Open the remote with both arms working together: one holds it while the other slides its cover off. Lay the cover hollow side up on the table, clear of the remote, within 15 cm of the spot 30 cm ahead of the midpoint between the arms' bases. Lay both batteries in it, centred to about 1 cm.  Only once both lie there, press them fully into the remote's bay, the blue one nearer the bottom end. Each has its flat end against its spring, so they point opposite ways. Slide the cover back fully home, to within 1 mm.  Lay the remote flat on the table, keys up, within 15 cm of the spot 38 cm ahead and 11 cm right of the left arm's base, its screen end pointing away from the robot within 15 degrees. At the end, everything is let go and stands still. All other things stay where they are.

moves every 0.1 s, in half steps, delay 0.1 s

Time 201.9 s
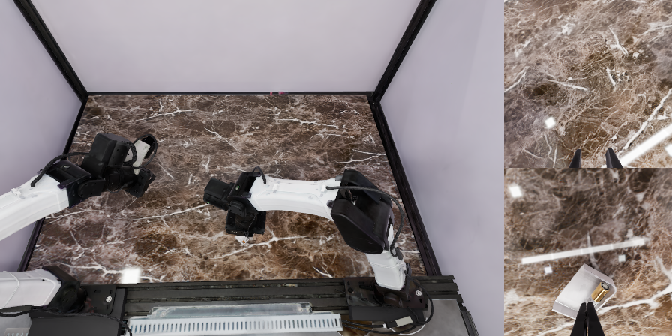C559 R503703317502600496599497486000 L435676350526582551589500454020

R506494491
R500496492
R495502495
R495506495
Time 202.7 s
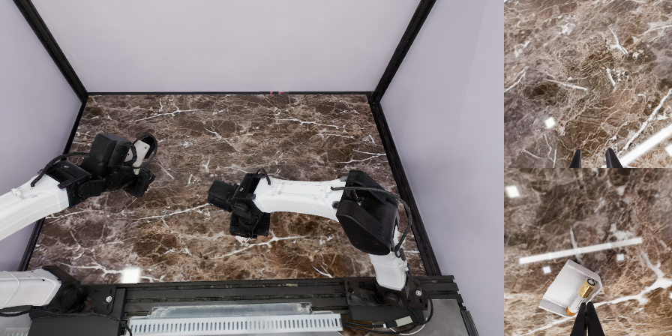C559 R505703316503600496599497485000 L435676350526582551589500454020

R495508495
R495506495
R495506495
R495504495
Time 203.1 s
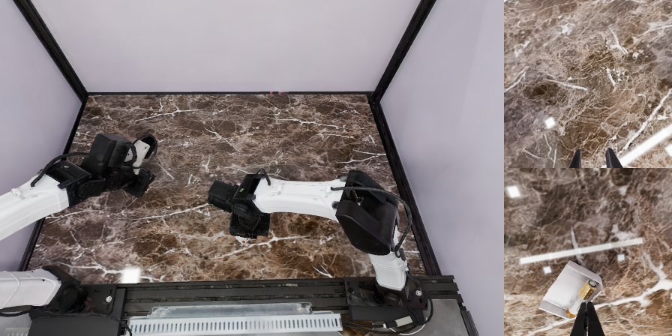C559 R505704316502600496599497485000 L435676350526582551589500454020

R495500497
hold
hold
hold
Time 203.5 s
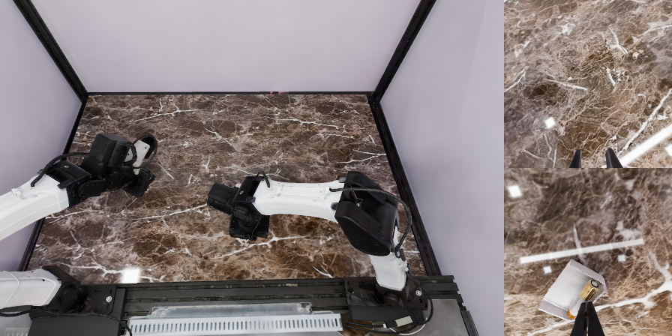C559 R504704315502600497599498486000 L435676350526582551589500454020

hold
R500498500500500498500
R502502500
R502504500
R500506500
R500508500
R502510500499500496500
R504512499
R504512499
R504512499
R504512499
R504512499
R504512499
R504512499
R502512500
R502512500
R502510500
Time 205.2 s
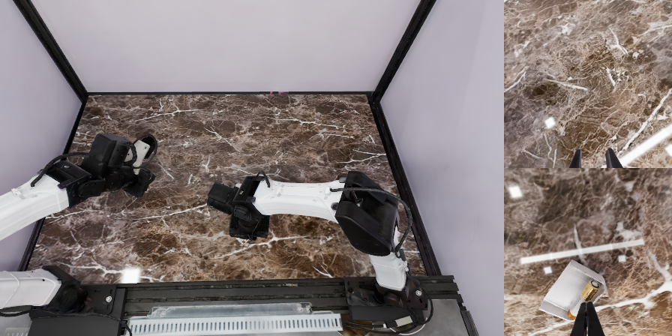C559 R504705315502600497599497486000 L435676350526582551589500454020

R500504500
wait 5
R496502503
R495502503
R493502505
R493502505
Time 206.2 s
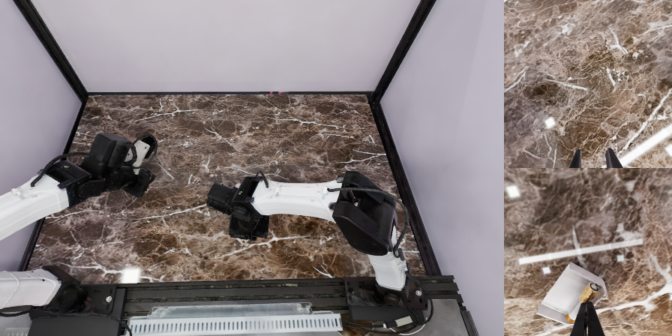C559 R504705316503600497599496486000 L435676350526582551589500454020

R493502507
R492502510
R492502510
R494502509
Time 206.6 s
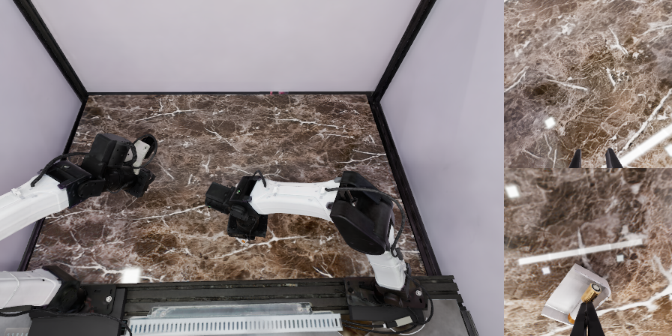C559 R503705316503600497599496486000 L435676350526582551589500454020

R494502509
R494504509
R494502509
R492502512
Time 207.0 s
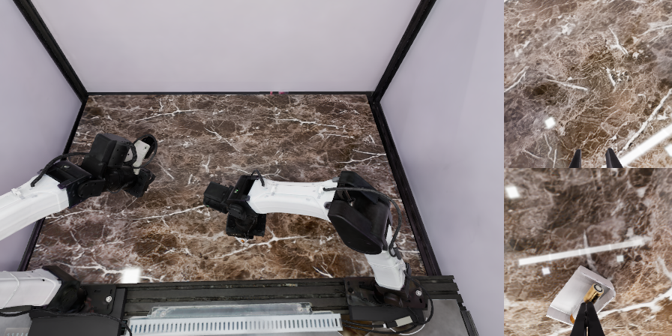C559 R502705317504600497599496486000 L435676350526582551589500454020

R494504509
R497504507
R499504504
R501504504
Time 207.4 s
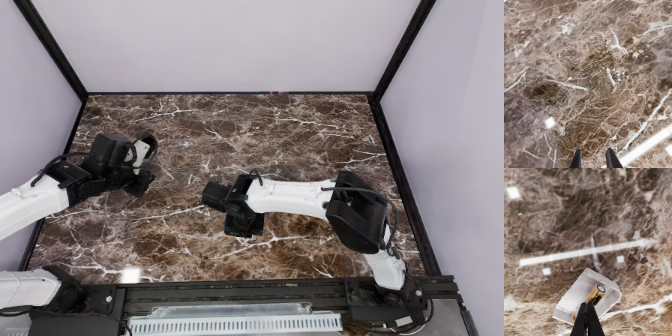C559 R501705317503600498599496486000 L435676350526582551589500454020

R501502504
hold
hold
hold
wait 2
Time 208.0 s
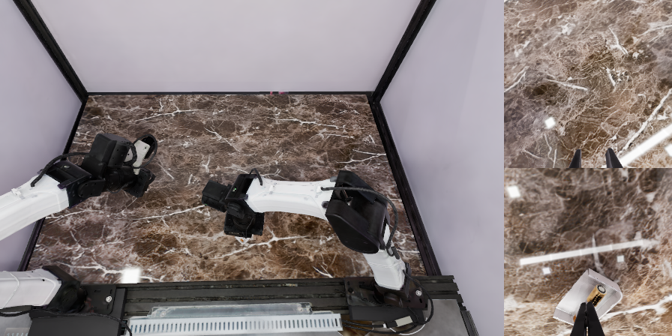C559 R501705317503600497599497486000 L435676350526582551589500454020

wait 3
R500498500
R500494500
R500490500
R500486502
R498482500
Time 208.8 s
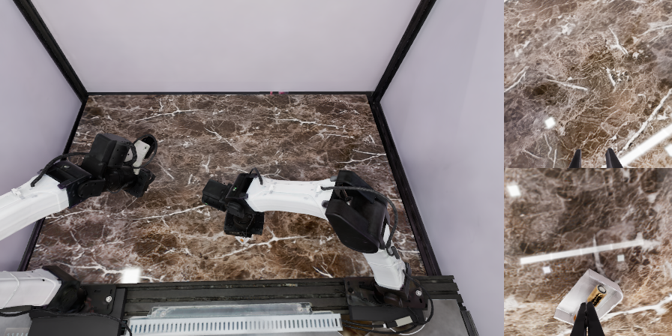C559 R501705318503600496599497486000 L435676350526582551589500454020

R498478500
R498476502497510505500
R502476502493518507500
R502474502488530511500
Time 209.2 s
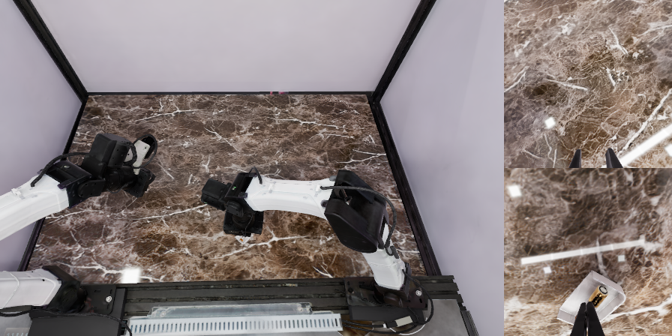C559 R501705318502600496599497485000 L435676350526582551589500454020

R502474500482540514500
R501474496479546516500
R500474492479548516500
R502472491479550516500
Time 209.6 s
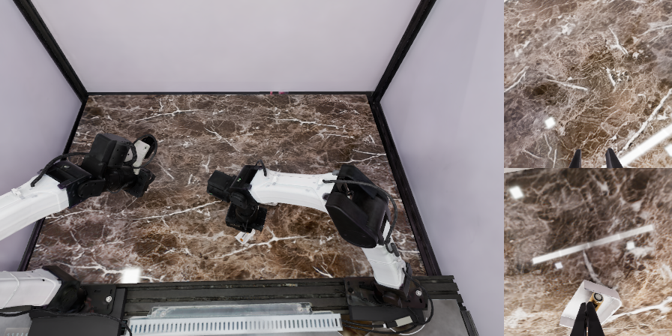C559 R501705320496599487594499467000 L435676350526582551589500454020

R502470491479550516500
R502468491481546516500
R495460493483542518500
R488458492489528518517
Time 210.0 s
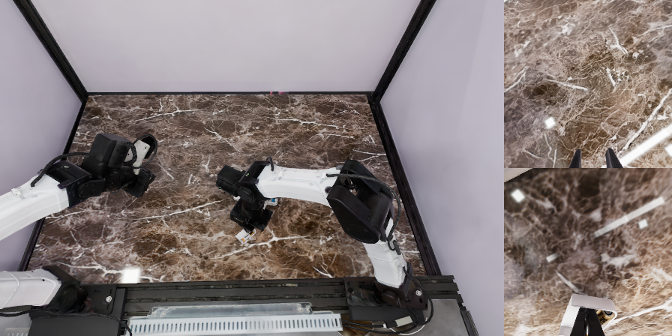C559 R503707320491597480585497448000 L435676350526582551589500454020

R486462493495518515517
R488464490498510513515
R490468492500508510500
R494470489500506508500
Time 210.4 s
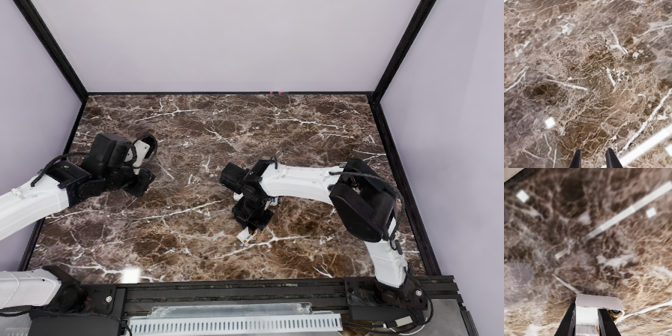C559 R503707320487597479582498443016 L435676350526582551589500454020

R494474489500504508500
R494474489500504508500
R494474489500504508500
R494472489500504508500
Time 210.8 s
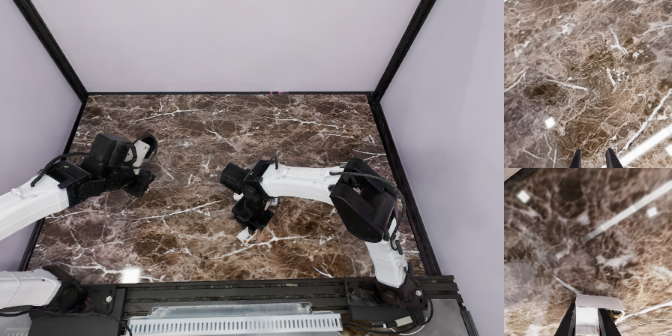C559 R503707320487597479582499443016 L435676350526582551589500454020

R494474489500504508500
R494474489500504508500
R494474489500504508500
R494474491497504507500
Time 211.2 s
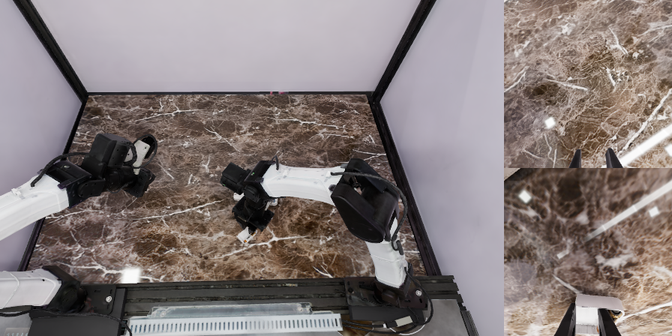C559 R503707320485597479581500442016 L435676350526582551589500454020

R495476493
R493478497
R496484499
R498492500
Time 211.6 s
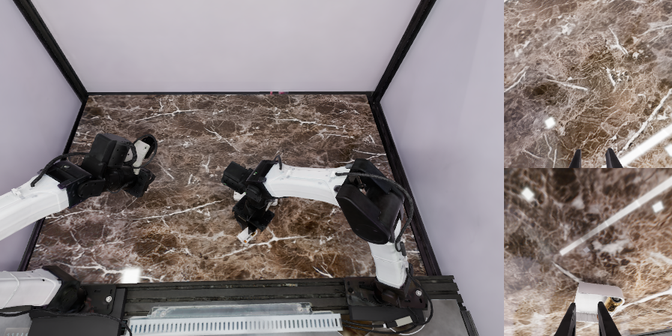C559 R502704319482596479580502440016 L435676350526582551589500454020

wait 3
R496490503502498502500
R495482505505498503500
R495474505505498505500
R493468507505498507500
R493466505505498507500
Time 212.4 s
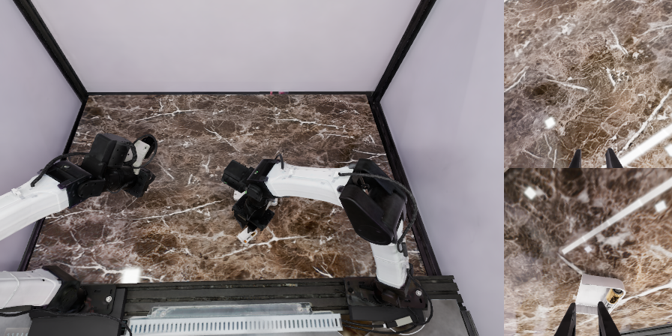C559 R501702320480596480580504440016 L435676350526582551589500454020

R493466505505498507500
R495476505505498505500
R497484505
R500492500506490499500
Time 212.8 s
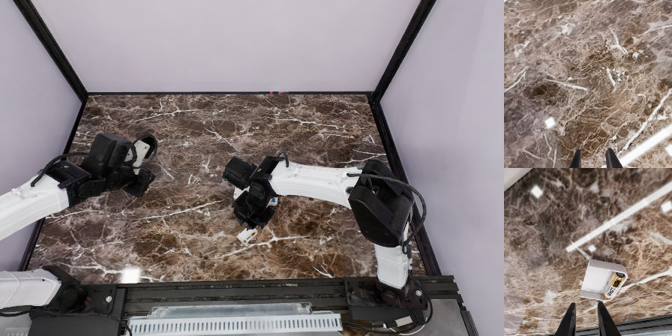C559 R501699320477596481580507440016 L435676350526582551589500454020

R503496495509482494500
R506498491516470489484
R507500486520460486484
R511504485523454481492
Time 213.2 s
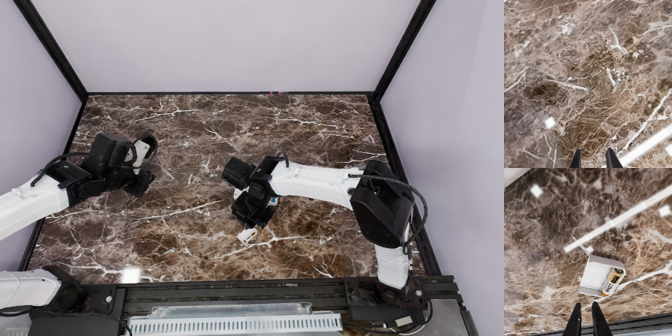C559 R501698319481597483585508447000 L435676350526582551589500454020

R518508486524452479500
R520512490526450476500
R523516491526450476500
R521514494524454477500
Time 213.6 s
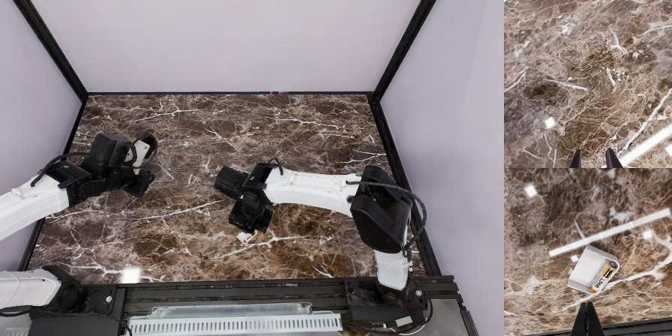C559 R502698316490599489594506467000 L435676350526582551589500454020

R520514498522458479500
R517514503517470482500
R511512506512480487500
R510516508508488490500
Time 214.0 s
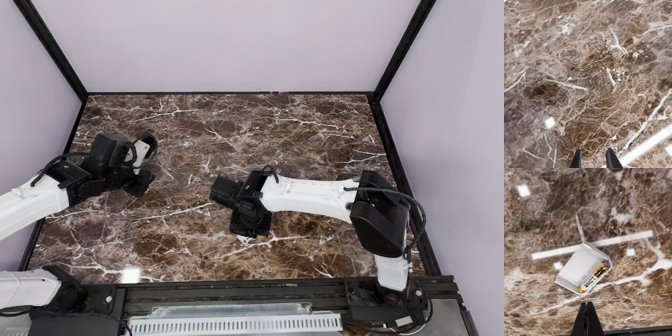C559 R504698314496600495598503481000 L435676350526582551589500454020

R507520507506492491500
R507524507506492491500
R507528505504492491500
R507532505504492491500
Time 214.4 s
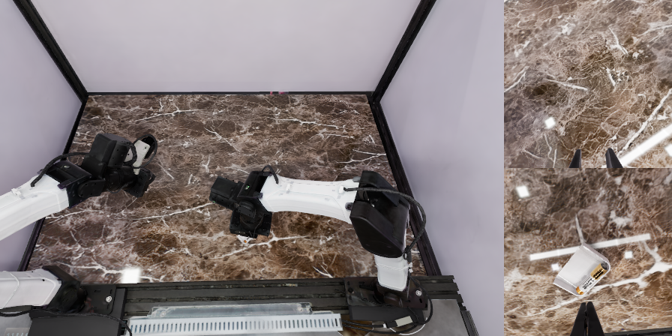C559 R504698315497600496598502482000 L435676350526582551589500454020

R507536505505494493500
R507542503504494491500
R509546502504494491500
R509544502504494491500
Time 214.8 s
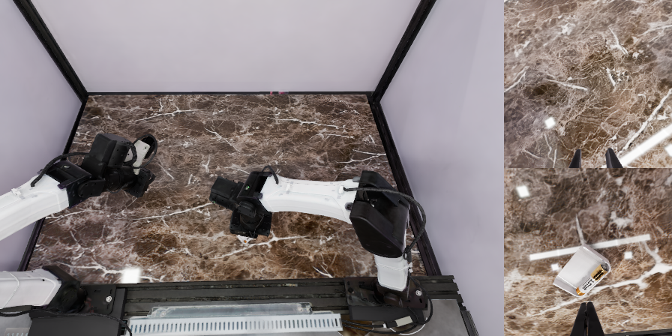C559 R504699315497600496598503482000 L435676350526582551589500454020

R511542502504494489500
R511538502504494489500
R511536502504494489500
R511536502504494489500
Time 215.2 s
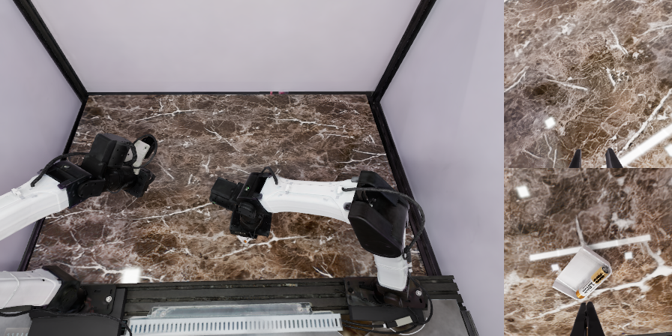C559 R504699315497600496598502482000 L435676350526582551589500454020

R511536502504494491500
R508532500502494491500
R506520501503496495500
R500506502
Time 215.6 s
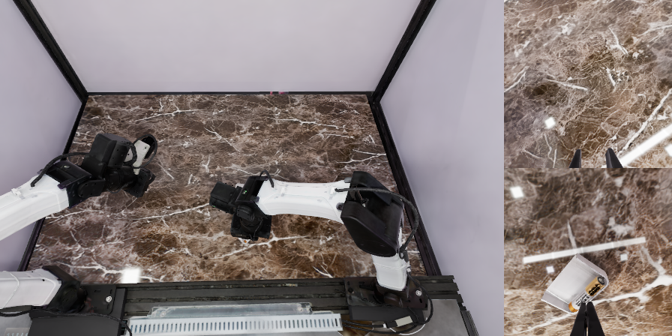C559 R505704315501600497599498485000 L435676350526582551589500454020

hold
hold
hold
R502496500
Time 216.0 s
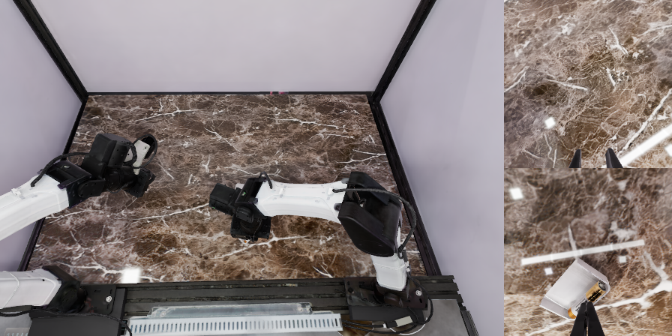C559 R505704315501600498599499485000 L435676350526582551589500454020

R502496500
R500496500
R498494500
R498494500
R498494500
R500496500
R500498500498500500500
R502500498
R502502498
R502504498498500498500
R504506497
R505508497
R504510497
R504510497
R504508497
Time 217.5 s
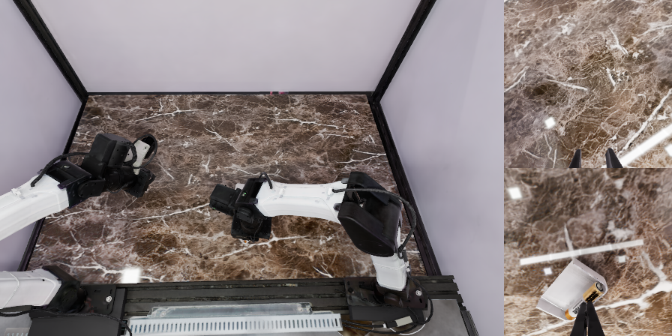C559 R506705315502600498599498485000 L435676350526582551589500454020

R504508497
R502508498
R502506498
R500504498
R500504498
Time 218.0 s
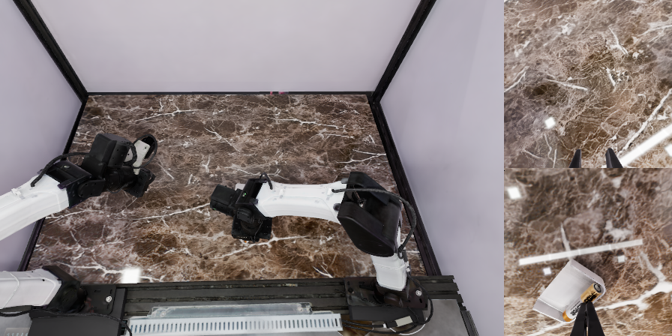C559 R506705315502600498599498485000 L435676350526582551589500454020

R500504498
R500504498
R500504498
R500504498
R500504498
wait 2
R502504500
R500504502
R499504504
R495504507
R493504507
R491504508
R489502508
R488502511
R486502513
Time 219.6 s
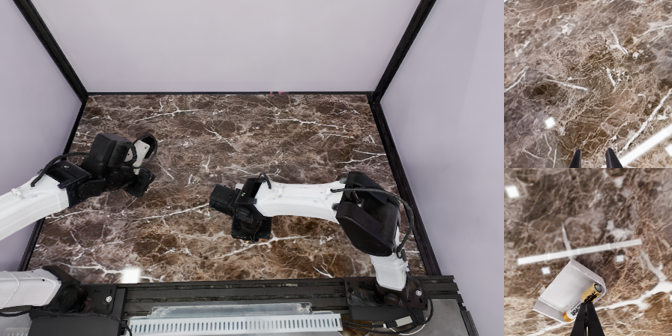C559 R506705315503600497599496486000 L435676350526582551589500454020

R484502513
R484504513
R487504515
R489504515
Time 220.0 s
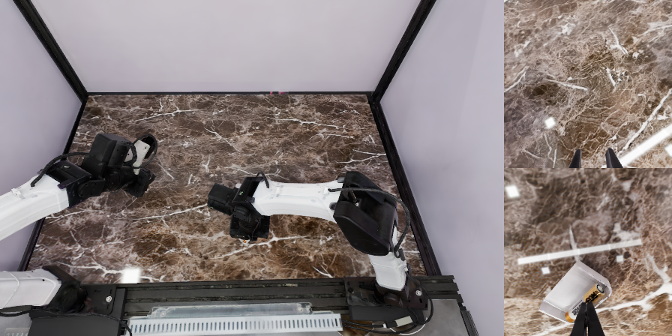C559 R505705315503600497599496486000 L435676350526582551589500454020

R489504515
R488504513
R488504513
R488504513
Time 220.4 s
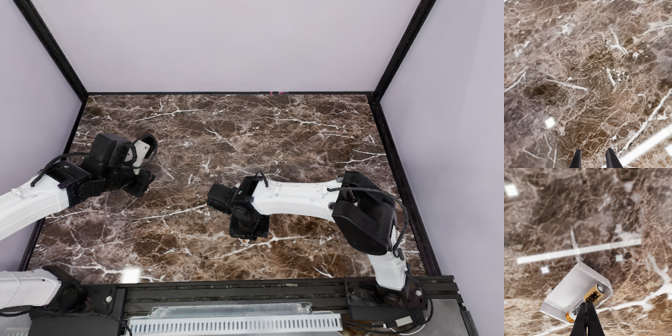C559 R504705316504600496599496487000 L435676350526582551589500454020

R490504510
R493504507
R495504505
R497502505
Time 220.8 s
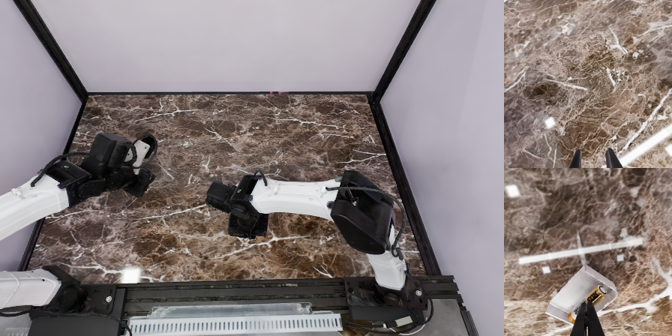C559 R503705317503600497599497486000 L435676350526582551589500454020

R497502505
R496504503
R498502502
R498502502
R498502502
R498502502
R498502502
R498502502
R498502502
R498502502
R498502502
R497502505
R495502505
R493498505
R493494505
R495488505502500502500
R496484503503500504500
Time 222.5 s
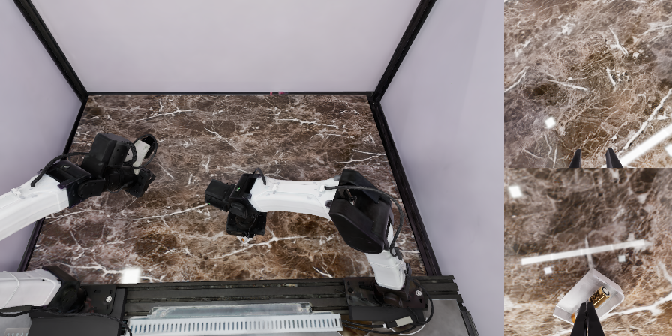C559 R502705318502600497599498486000 L435676350526582551589500454020

R498474500503500505500
R496466503504500507500
R495454503506500509500
R493444504507500513500
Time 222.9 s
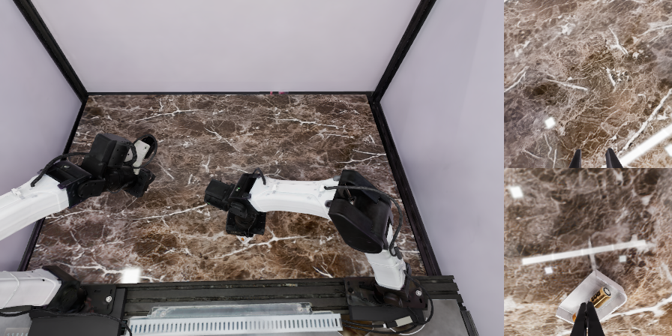C559 R502705318501600497599499486000 L435676350526582551589500454020

R493444504507500513500
R495446503506500511500
R498448500506500509500
R502448500504500507500
R502448500504500507500
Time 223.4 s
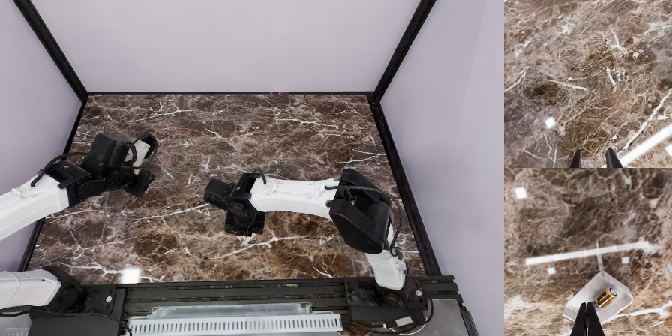C559 R501705318499600498599501486000 L435676350526582551589500454020

R504448499504500507500
R504452499504500507500
R504464499
R507484496
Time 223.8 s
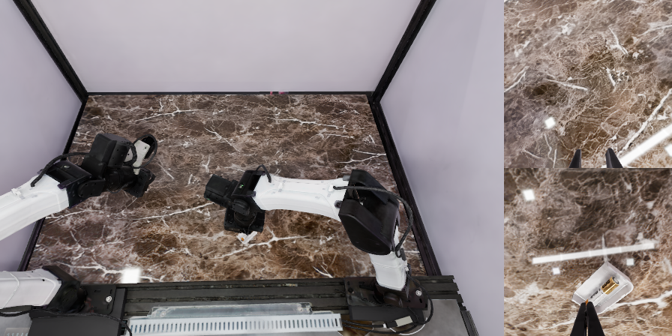C559 R499698319493600501599507486000 L435676350526582551589500454020

R511502494
R511510494498500492500
R507510496
R505510497
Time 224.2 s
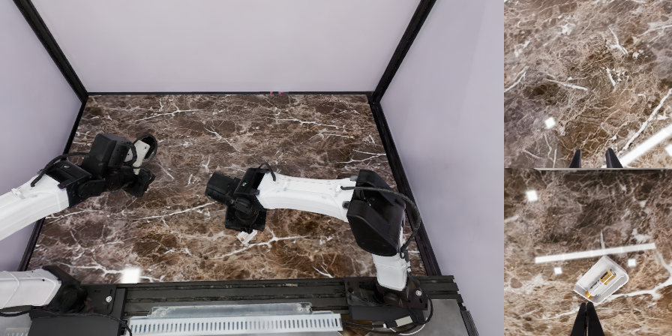C559 R500697319494600500599506486000 L435676350526582551589500454020

R502510500
R500508500
R500508502
R500508502
R500508502
R500508502
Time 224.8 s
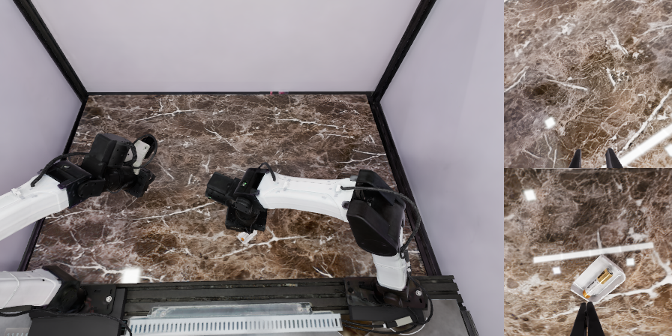C559 R501698319495600500599505486000 L435676350526582551589500454020

R500506502
hold
hold
hold
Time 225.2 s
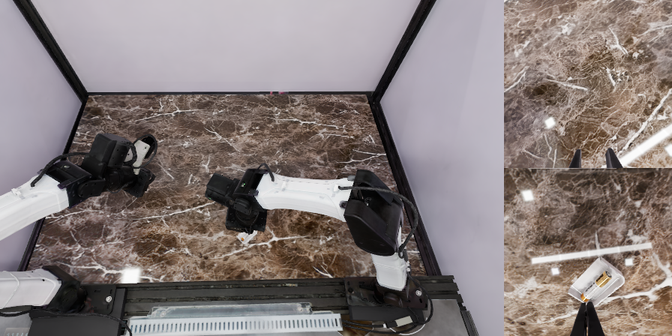C559 R501698319496600500599504486000 L435676350526582551589500454020

R498498500500500502518
R498498500500500502518
R498498500500500502515
hold
hold
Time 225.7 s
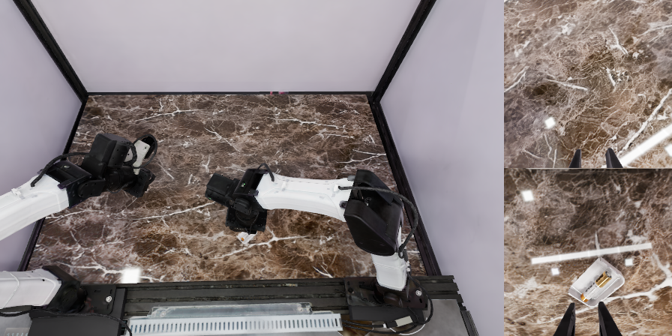C559 R501698319496600500599504486017 L435676350526582551589500454020

hold
R502500500495508503500
R502498500491518504500
R502498500485530507500
R502494500482540510500
R504494499478546511500
R502492498476550513500
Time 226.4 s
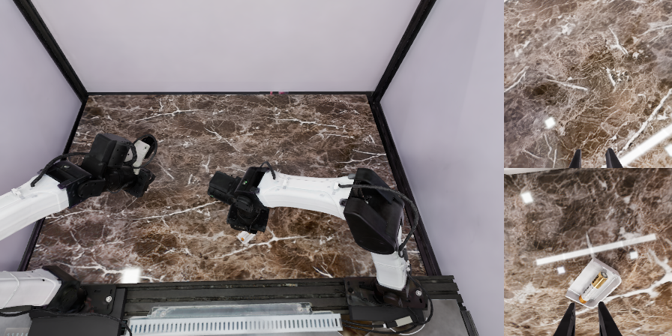C559 R502699319495600495596503471017 L435676350526582551589500454020

R498488498476552515500
R493484497477552517500
R492478500477552519500
R488472500478552521500
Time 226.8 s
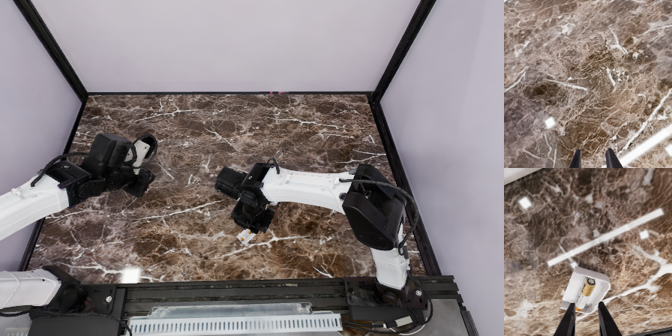C559 R504702319492599487586500449017 L435676350526582551589500454020

R486468501480548522500
R484468501484542522500
R482470500489530518500
R482472500493518516500
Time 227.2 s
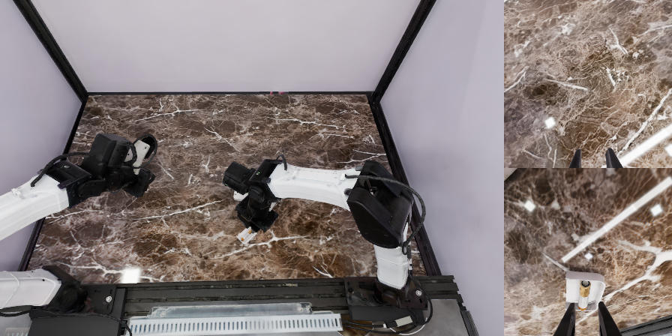C559 R505701319485597482574499433017 L435676350526582551589500454020

R482478500494510513500
R484486501496506513500
R488492500498504511500
R488498500498504511500
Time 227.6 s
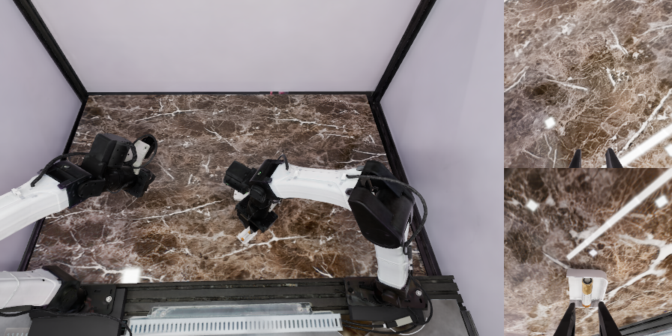C559 R504701318483597482572500431017 L435676350526582551589500454020

R488494502498504511500
R486496503498504511500
R486498503498504511500
R488498500498504509500
